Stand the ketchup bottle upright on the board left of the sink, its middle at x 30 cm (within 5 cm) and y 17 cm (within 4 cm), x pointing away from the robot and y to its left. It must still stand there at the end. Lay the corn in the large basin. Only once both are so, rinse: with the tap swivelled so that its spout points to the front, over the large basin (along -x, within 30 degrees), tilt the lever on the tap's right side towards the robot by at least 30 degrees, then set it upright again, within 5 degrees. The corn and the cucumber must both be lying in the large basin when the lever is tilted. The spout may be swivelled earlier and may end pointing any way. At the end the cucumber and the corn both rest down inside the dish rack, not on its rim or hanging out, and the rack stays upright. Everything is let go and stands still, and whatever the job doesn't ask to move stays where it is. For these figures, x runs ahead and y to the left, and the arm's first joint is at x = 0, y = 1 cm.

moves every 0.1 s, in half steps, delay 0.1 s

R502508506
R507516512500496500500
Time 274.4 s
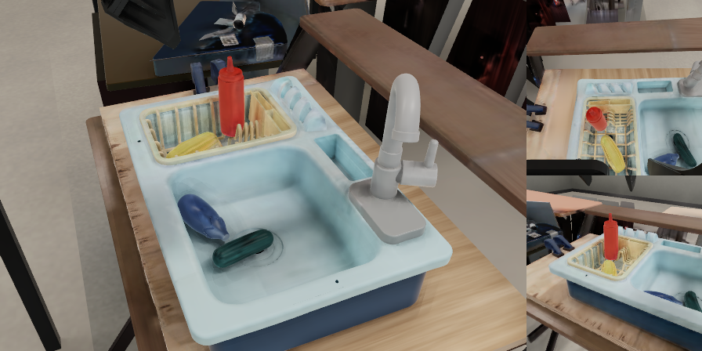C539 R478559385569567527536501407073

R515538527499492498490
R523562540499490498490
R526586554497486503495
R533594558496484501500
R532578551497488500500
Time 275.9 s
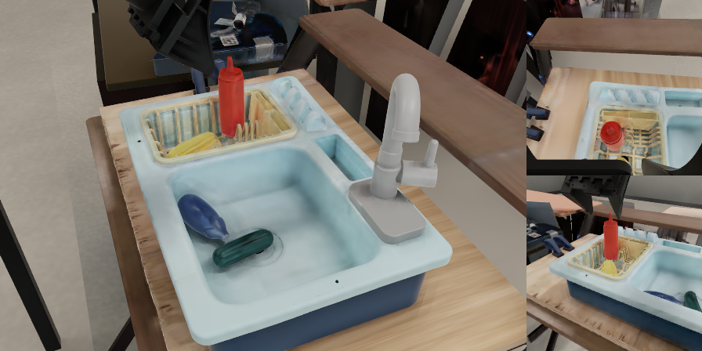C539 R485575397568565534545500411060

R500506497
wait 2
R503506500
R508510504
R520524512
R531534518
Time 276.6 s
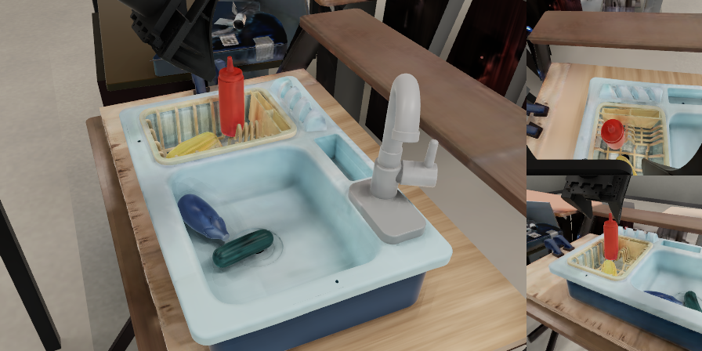C539 R485577397567566534546499411060

R542542525500498497500
R546542530
R543532529502498496500
R542522528503498495500
R531506521505498493500
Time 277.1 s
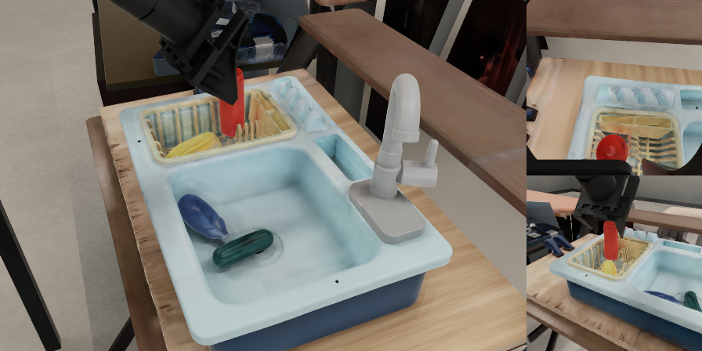C539 R491588400565569533546499411060

R525494518504498492500
R520484515505498491500
R516484513505498493500
R512486511503498495500
R509488511
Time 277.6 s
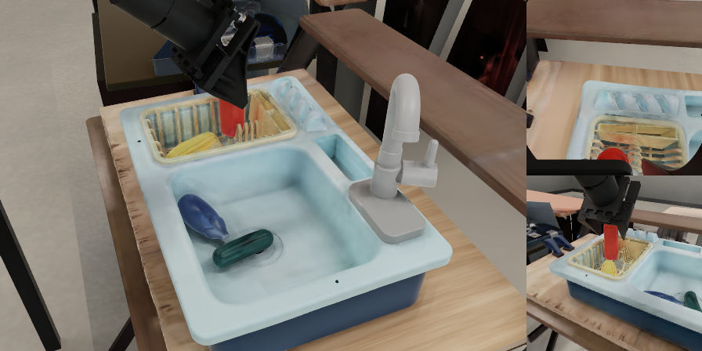C539 R494590402566568533546499411060

R508488509
R508488509
R508488509
R506488508
R505490506
R504492505
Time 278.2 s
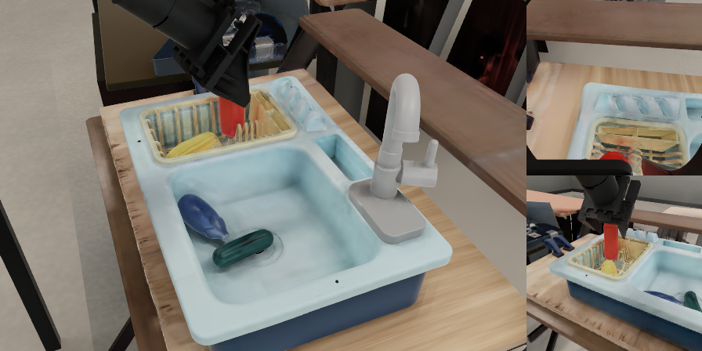C539 R495589402566567534547499412060

R501496502
hold
hold
hold
R500500500500500500460
R500500500500500500460
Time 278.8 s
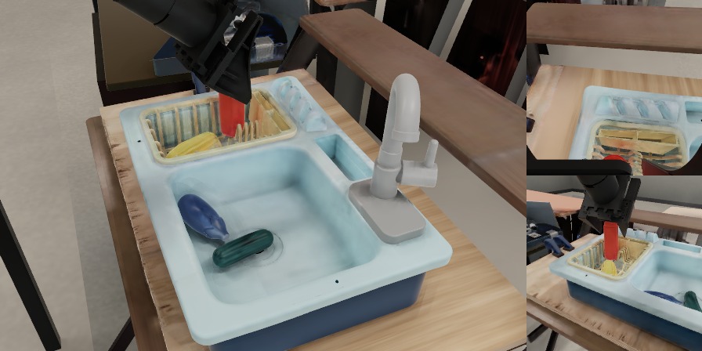C539 R495588403567566534547499412054

R500500500500500500460
R500500500500500500471
R500500500500500500473
R500500500500500500473
R500500500500500500473
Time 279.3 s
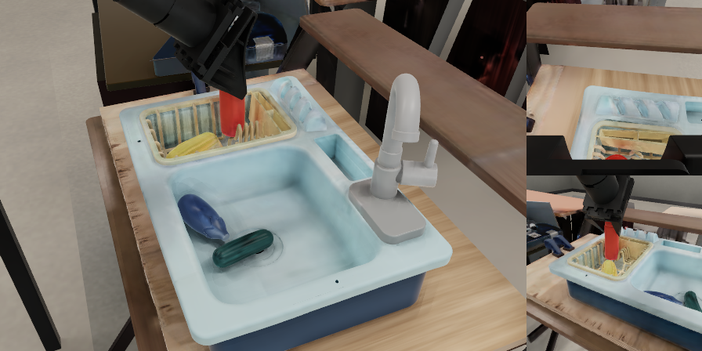C539 R495588403567566534547499412029

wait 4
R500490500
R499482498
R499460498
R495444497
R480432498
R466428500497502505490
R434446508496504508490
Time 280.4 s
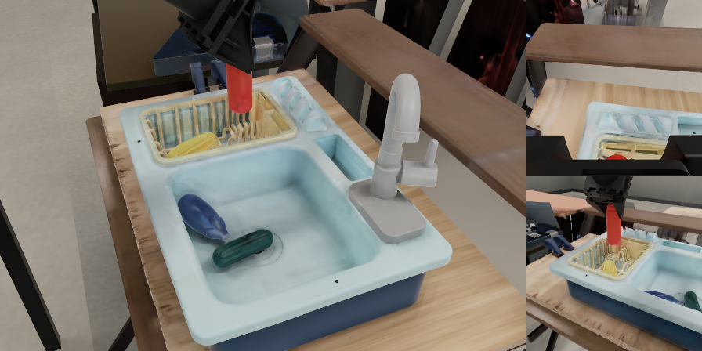C539 R497578405569563536547499412029

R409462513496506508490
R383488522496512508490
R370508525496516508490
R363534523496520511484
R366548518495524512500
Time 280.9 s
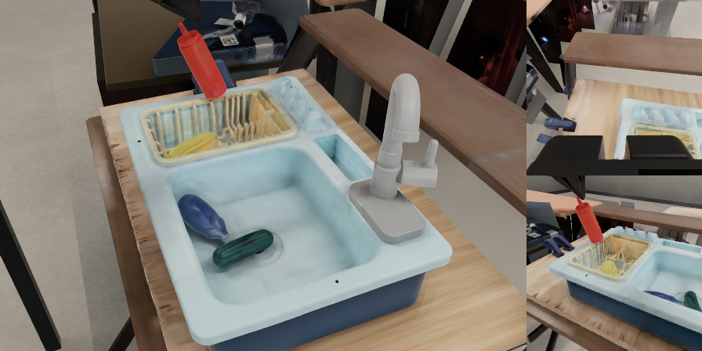C539 R480569415568562539550499413000

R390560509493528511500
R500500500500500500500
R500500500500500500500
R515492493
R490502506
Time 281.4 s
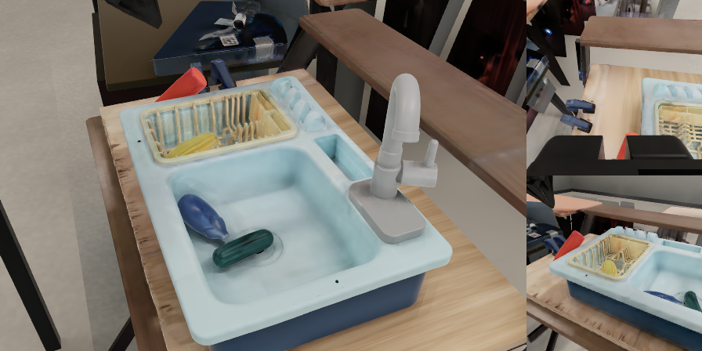C539 R468572420568564536548499412000

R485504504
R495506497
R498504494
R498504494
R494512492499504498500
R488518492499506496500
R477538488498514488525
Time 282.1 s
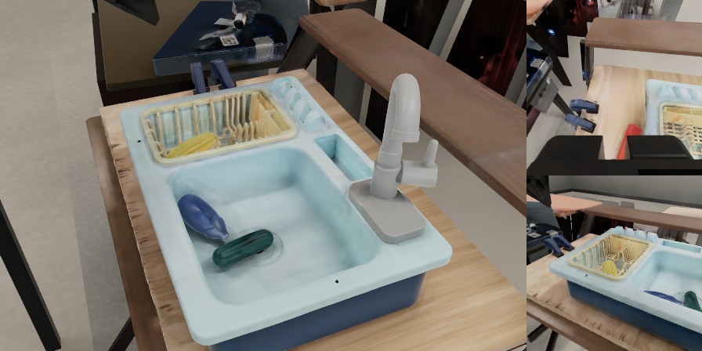C539 R466573422568563538550498413000

R469548484497522481525
R469560482498530470540
R476562481500540463526
R491562479503546456518
R502556480506548454500
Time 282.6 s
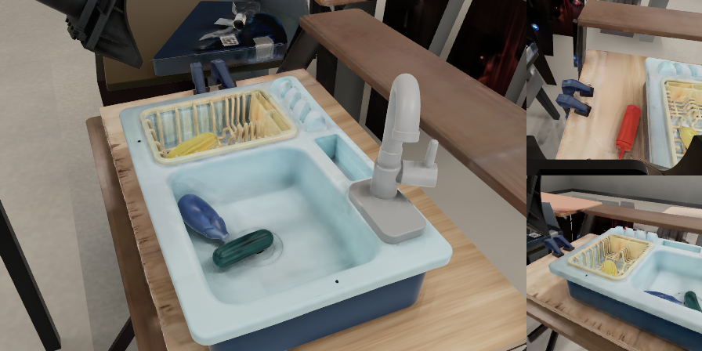C539 R457587420577557528542487410051

R514552486507546455500
R517548486506542461500
R518532487508534470500
R515518490511526475500
R512504493512518483500
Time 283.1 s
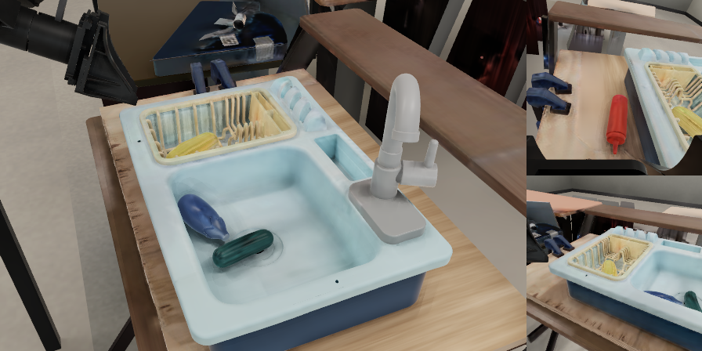C539 R457600418591540510520478405052

R508504494508512488500
R504504492505508493500
R502506490502506496500
R499508490499506496500
R499510490
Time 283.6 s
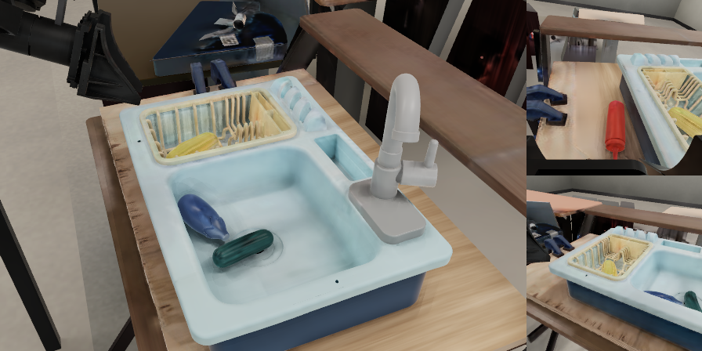C539 R458599419593535508515482403052

R498510488
R498510488
R499508490
R501506494
hold
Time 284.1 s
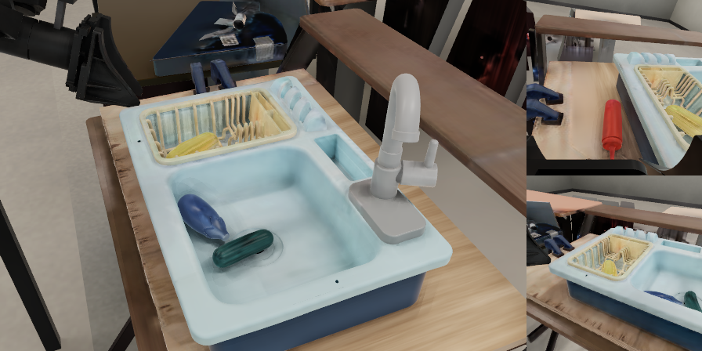C539 R458600418594534505513481403052

hold
hold
hold
R504504502499500498500
R508506504496502495500
R522516508494504487500
